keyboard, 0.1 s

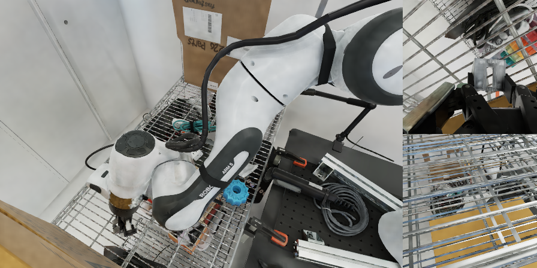R -229 641 179, -30 94 -14, 44 1 -90, 42. Camera 679, 0 78 62, 100 0 0

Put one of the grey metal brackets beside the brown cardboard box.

> f2 x40
